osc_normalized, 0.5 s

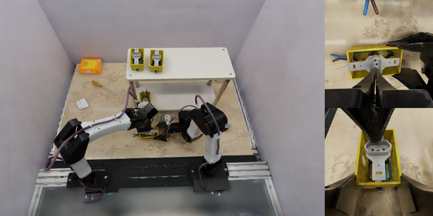R 224 -39 31, 2 98 -19, 100 -3 -2, 60. L 227 4 80, 40 -16 -90, 0 -98 18, 0. Camera -166 -26 983, 50 -6 -87, -7 -100 3

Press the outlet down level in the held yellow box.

[0.000, 0.000, 0.000, 0.000, 0.000, 0.000, 0.54, 0.008, 0.010, 0.000, 0.003, -0.011, 0.004, 1.00]
